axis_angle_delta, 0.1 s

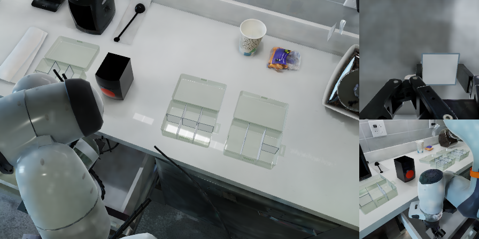R 341 241 -184, 0 -1 -100, -97 26 0, 48. Camera -1 -151 962, 45 4 -89, 9 -100 0

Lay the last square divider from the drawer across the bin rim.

position: 0.0 0.0 1.6; rotation: 0.82 -0.57 0.00 0.2; gripper: 0.7
